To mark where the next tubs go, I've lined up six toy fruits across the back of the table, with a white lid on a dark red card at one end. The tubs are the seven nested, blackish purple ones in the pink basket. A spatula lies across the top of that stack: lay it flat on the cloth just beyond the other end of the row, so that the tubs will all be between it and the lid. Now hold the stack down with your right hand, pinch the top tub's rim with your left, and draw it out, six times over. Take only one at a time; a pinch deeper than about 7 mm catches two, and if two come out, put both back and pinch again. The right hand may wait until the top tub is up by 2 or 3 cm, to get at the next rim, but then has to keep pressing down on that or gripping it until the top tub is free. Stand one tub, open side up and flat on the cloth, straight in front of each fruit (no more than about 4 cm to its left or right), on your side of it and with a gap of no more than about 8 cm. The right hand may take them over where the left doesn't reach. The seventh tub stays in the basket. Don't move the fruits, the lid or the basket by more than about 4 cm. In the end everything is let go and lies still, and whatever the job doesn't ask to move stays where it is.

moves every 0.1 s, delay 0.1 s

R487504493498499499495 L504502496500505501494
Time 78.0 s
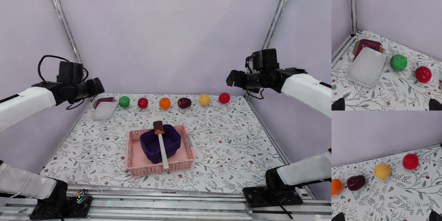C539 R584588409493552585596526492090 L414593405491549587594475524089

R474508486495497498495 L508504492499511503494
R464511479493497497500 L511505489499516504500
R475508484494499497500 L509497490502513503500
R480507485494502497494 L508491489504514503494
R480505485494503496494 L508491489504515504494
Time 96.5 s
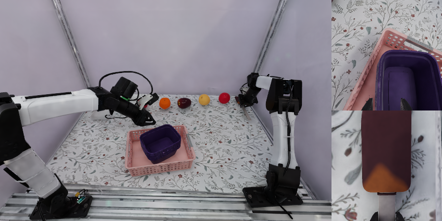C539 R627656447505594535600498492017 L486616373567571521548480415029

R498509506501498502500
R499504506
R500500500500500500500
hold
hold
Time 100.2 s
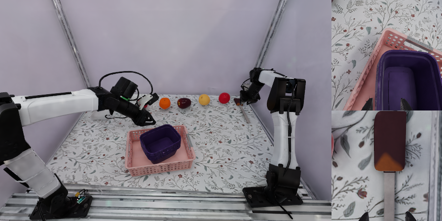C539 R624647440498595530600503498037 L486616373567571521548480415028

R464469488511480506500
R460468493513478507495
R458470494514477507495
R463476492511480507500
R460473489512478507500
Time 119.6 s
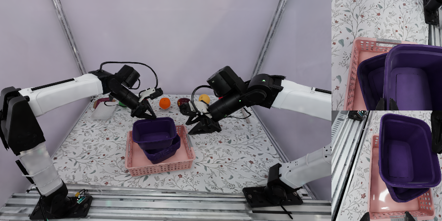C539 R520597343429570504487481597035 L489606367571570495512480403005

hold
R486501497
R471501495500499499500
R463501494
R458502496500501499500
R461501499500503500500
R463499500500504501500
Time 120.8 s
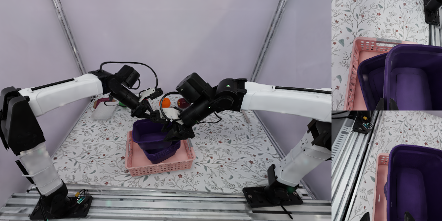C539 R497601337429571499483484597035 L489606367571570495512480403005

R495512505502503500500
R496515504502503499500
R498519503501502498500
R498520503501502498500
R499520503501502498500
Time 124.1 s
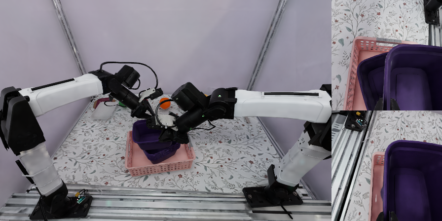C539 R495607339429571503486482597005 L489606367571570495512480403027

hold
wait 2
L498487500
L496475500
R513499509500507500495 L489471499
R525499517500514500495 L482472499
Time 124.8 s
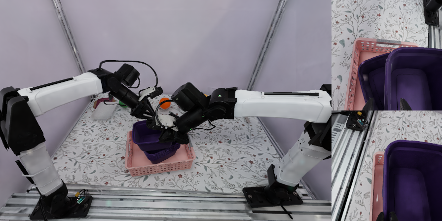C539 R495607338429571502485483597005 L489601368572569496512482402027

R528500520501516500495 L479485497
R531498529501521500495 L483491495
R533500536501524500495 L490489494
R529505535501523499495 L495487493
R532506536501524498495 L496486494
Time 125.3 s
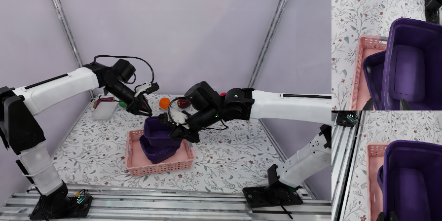C539 R507607343430570514502482598005 L485601369570571496514480403027

R533504537501525499495 L497485495
R530504535501523499495 L497485495
R534505537501525499495 L497486496
R535504538501526499495 L498490496
R532506535500524498495 L498493496
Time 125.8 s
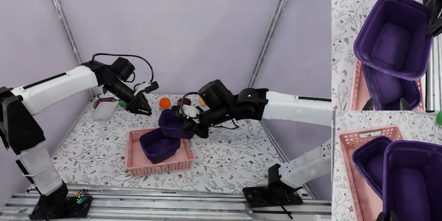C539 R518606352435570530524481595005 L484599368570571495513480403027

R535505538500525498495 L499495497
R536505539500525498495 L500496499
R534507536500523498495
R537506537501524498495 L502506503500496500500
R537506538501524498495 L502514504499493500500
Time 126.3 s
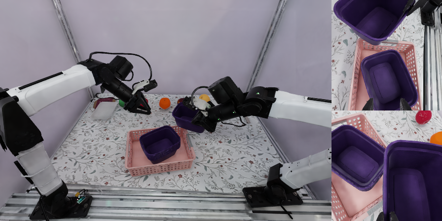C539 R529607363444570544545481587005 L484597367571570495512481403027

R537506538501523498495 L503518505499491500500
R538506540500523498495 L504523507499489501500
R539506540500523498495 L506524510500488501500
R540505540500523498495 L506525512501487502500
R541505541500523498495 L507525511501487502500
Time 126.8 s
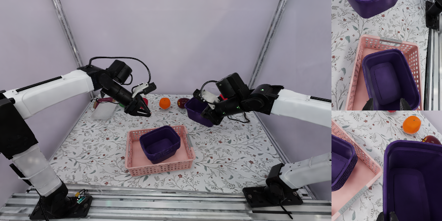C539 R542607375456570556564481574005 L483602368572570500521478405027

R541506541500523498495 L508523511502487501500
R540506542500523498495 L508523511502486501500
R529506533500518498495 L506518510502489501500
R528505534500517498495 L506518511502489501500
R530502537501518499495 L506518511502488501500
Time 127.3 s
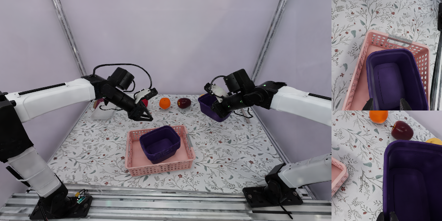C539 R554609385469572563577481560005 L485608369571570507531478408027

R536499544502521500495 L506523510502487501500
R528496538502518500495 L505520508501489501500
R527494539503517500495 L505519509502489501500
R528493541504518500495 L505518510502488501500
R536494546504520500495 L505522510502488501500
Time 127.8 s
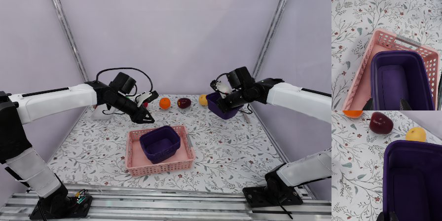C539 R563610394479573565585481548005 L486612371570571513540478411027

R530495539504518500495 L505519508502490501500
R530496539504518500495 L504513508502492500500
R530496540504518500495 L503508507503494500500
R537496547504521500495 L502508505502495501500
R537508547504523499495 L502509503502496501500
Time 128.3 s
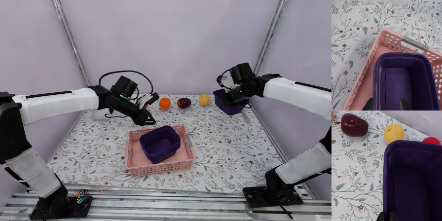C539 R575611406492573567593481532005 L487615372569570518545478414027

R533519544504523499495 L502509502502496501500
R527524538504522499495 L501508502501497501500
R521531532505520499495 L501504503
R517538526505519499495 L500499503
R514543521504518499495 L500500502
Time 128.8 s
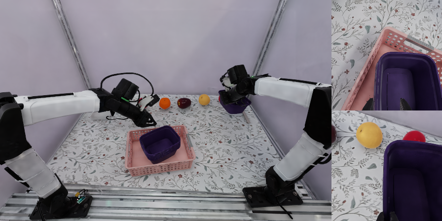C539 R581620416505573568597481514005 L487618373567571521549480415027

R512534518504515499495
R510529517505514499495
R508523515505512499495
R507523513505511498495
R507524511504509498495
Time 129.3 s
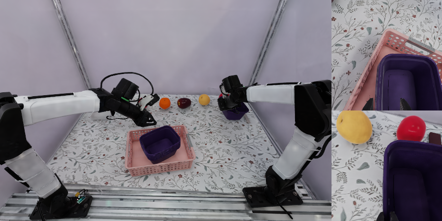C539 R582632419511573568598481504005 L487617373567571522549480415027

R508519509503508498495
R508516508503507498495
R508513509503507498495
R508515507503506498495
R508517506502506497495
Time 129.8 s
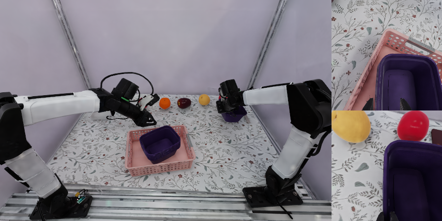C539 R582636420513572568598481502005 L487617373567571522549480415027

R508517505501506497495
R508516506501506497495
R508514505502506498495
R508512504502505498495
R508509504501505498495
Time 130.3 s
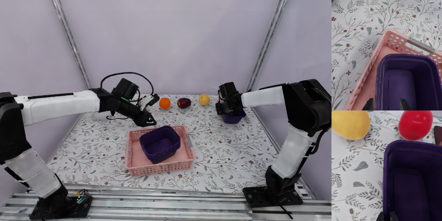C539 R582639420513572568598481501005 L487617373567571522549480415027

R507507505501505498495
R507506505501505498495
R507506505501505498495
R507505505501505498495
R506502504501504498495
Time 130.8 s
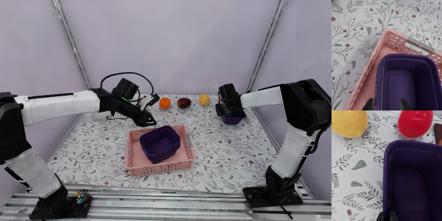C539 R583641420515572568598480499005 L487617373567571522549480415027

R504500502501503499495
R502499501
hold
hold
hold
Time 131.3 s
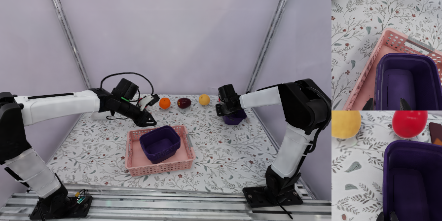C539 R584642421518571568598479496005 L487618373567571521549479415027

R499499501500499500533
R499499501500499500533
R499499501500499500527
hold
hold
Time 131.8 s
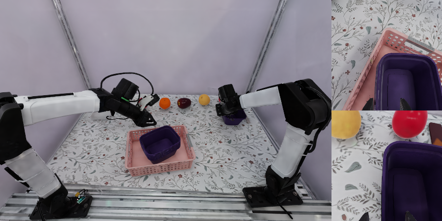C539 R584641421518571568598479496037 L487618373567571521549479415027

hold
R499493500
R499486500
R499475498
R499467494
R499460488
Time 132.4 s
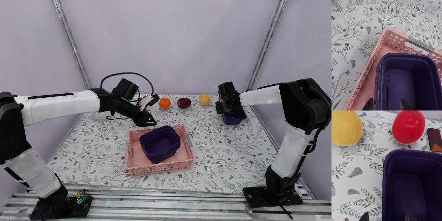C539 R584637422518570569598479496037 L487618373567571521549479415027

R500453484
R491463478499492501500
R483478474498484502500
R476493471496477503500
R471504469495472503500
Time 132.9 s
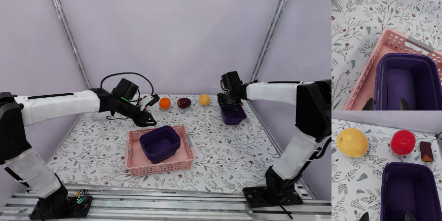C539 R581623419511568572598481503037 L487618373567571521549479415027

R468507470495470504495
R465505471496468504495
R463501473498468505494
R462498473499467506500
R462498473499467507500
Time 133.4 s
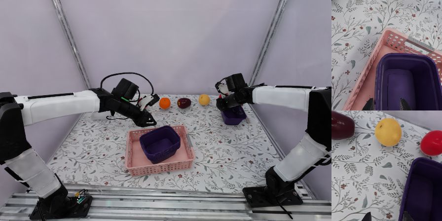C539 R572625411486572568593486534030 L487618373567571521549479415027

R462497472499467507500
R462497472499467507495
R463498470499467507495
R464499468499466507495
R464500466499466507500
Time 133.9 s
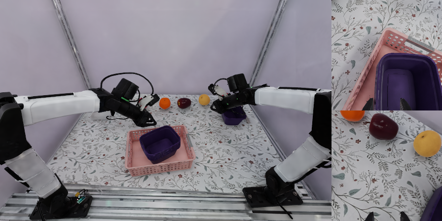C539 R560623406460570559577492563025 L487618373567571521549479415027

R465500464498466507500
R465501463497466507500
R465502462496466507495
R464501463496466507495
R463501465496466507495
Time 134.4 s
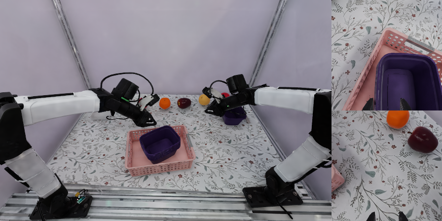C539 R551623399441567544555495583021 L487618373567571521549479415027

R464499465496466508500
R465498464496466508500
R466498463496466508500
R467497462496466508495
R468497461495466508495
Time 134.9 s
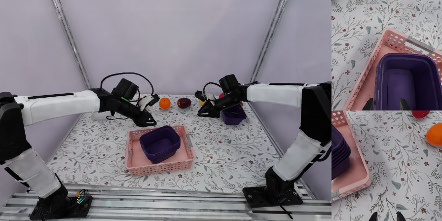C539 R538623392425564518521497598017 L487618373567571521549479415027

R469497461494466508495
R470497460494467509500
R472497459493467509500 L501514503
R475497459493469508500 L501527506
R482495464493475507500 L501528507
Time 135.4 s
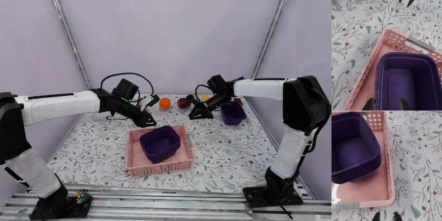C539 R527623385421561490486497599013 L487621372567572520549479415027

R483497464492476507500 L504524508
R484499464492476507500 L506513510503501497500
R486498469491479507500 L506505510504500496500
R489502470491483506500 L505503509504500497500
R493502472491488505500 L504502508503500497500
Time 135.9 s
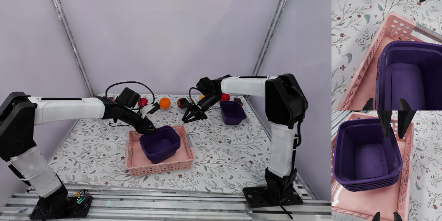C539 R521625380424559473464496593013 L487628372566573519548479415027

R494501475491490504500 L503502507502500498500
R492500477491492504500 L503502507
R492500479491493504500 L502502506
R494500480491493504500 L502502506
R494499480491494504500 L502503505
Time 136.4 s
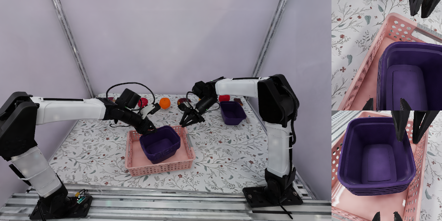C539 R518628377427559466455496589013 L487629373566572520548480415027

R494499481491494504500 L502503505
R496498482491495504500 L502503505
R497495483491496504500 L502501505
R499493485491497504500 L502500506
R499492485491498503500 L502500505
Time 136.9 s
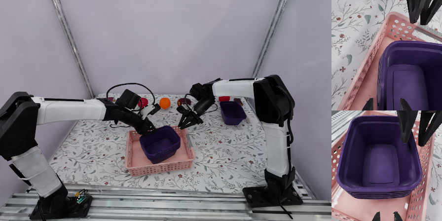C539 R516630376428558463452496588013 L487630373566572520548480415027

R499492485491498503500 L502500505
R500493485491498503500 L501500505
R500493486491498503500 L500500504
R500495489493499503500 L500499503
R500497493495499502500
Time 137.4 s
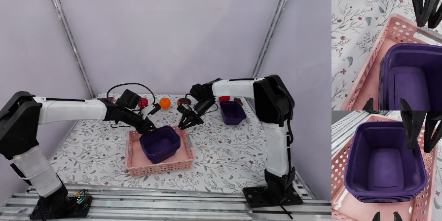C539 R516628373427555459451500587013 L488630374567571521548480414027

R499499496
R500501498
hold
R500502501
R501502501
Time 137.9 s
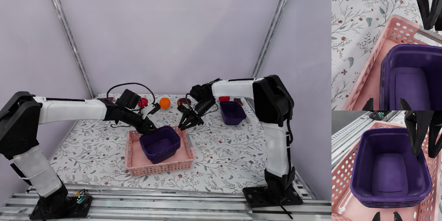C539 R516627372427552457450502587013 L488630374567571521548480414027

R501502501
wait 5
L500500500500500500472
L500500500500500500472
L500500500500500500485
hold
hold
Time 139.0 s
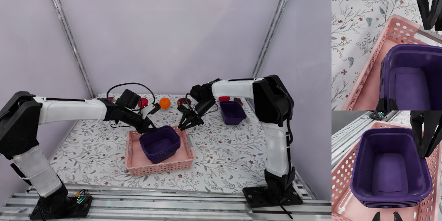C539 R516627372427552457450502587013 L488630374567571521548480414005

hold
L500492500501500499496
L500484500
L500480499503500496496
L500476499504500493496
L500477498505500491496
L499477497506500490496
L500479497506499491496
L500480497505499493496
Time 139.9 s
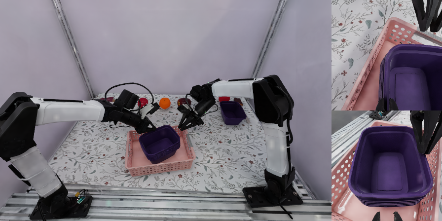C539 R516628372427553457450501587013 L487629373570568522546480414005

L501482498504499494496
L501482498503499495496
L501483498503499495496
L501483498502499495496
L501483498502499495496
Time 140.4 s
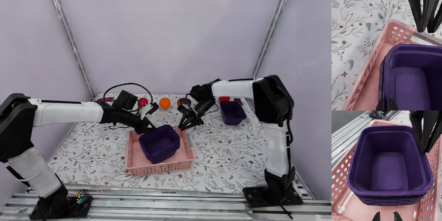C539 R516628372427553457450501587012 L487629373571567523546480414005

L501482498502499495496
L501484499502500496496
L501489500502500497496
L501496500
hold
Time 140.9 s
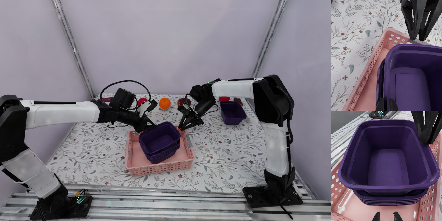C539 R516628372427553457450501587012 L487624373574563525546480413005

L500503500
L500503500
L500503500
L500502500
L500502500
L500502500
L500502500
L500502500
L500502500
R491499494 L499502499
R483499490 L498502499
R479498487 L497502498
R482495490 L498500499
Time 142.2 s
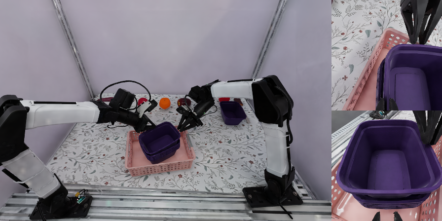C539 R513629369428553455449502586012 L487624373573563524546480414005

R488494495 L498499500
R491493499 L499497500
R493493500 L499496501
R495493501 L499496501
R497495501 L499497501
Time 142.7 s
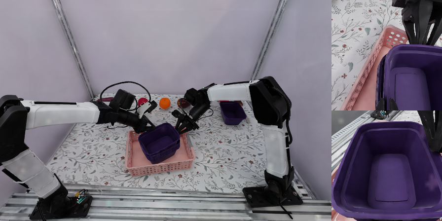C539 R510631367428553455449504586012 L487625372573564524546480414005

R498497501 L500496501
R498497501 L500497500
R499499501 L500497500
R500501501 L500497500
R501504501 L500497500
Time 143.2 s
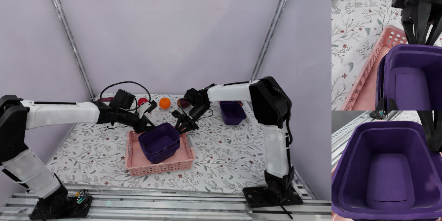C539 R510631368427553456449503586012 L487625372573564524546480414005

R502506501 L500498500
R502507501
R502507501
R502506501
R502506501501501497500
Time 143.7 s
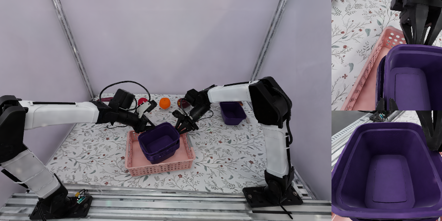C539 R510631368426550456449502586012 L487624372573563524546480414005

R502506501501501497500
R502506501501500497500
R502506501501500497500
R502505501
R502505501
R502505501
R502505502
R501504502
R501504502
R501504501
R501504501
R501504502
R501504502
R501504502
R501504501
R501504501 L497491498499500502496
R501504501 L494481494497500503496
R501504501 L491472494496500505496
R501504501 L489464494495500506496
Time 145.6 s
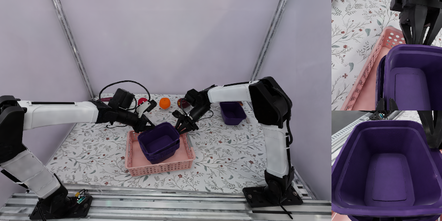C539 R510631368426551456449501586012 L486622372573564524546480414005

R501504502 L485463494495499506496
R501504501 L479468492493499508496
R501504501 L486482489493507508496
R501504501 L496491488494515507496
R501504501 L506498486495523505496
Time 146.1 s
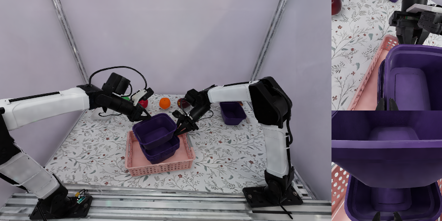C539 R510631368426551456449501586012 L483608372571566523546481413005

R501504501 L513506485494527505496
R503489502 L515511484493528505496
R505474503 L515510483494529505496
R505474503 L509507484494522503496
R512467506 L504506486494515503496
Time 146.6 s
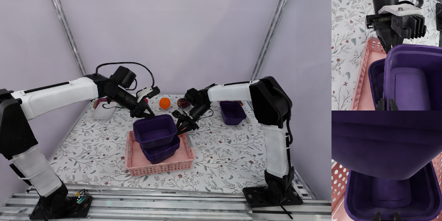C539 R511631369429556457450502586012 L488606371573568502518483403005

R521461510499499504500 L500508486493508503496
R523454506500502505500 L499507490493505503496
R521452498502505505500 L500506493494503502496
R512454481503507505500 L501506494494503502496
R505451471505508505500 L501506495494502502496
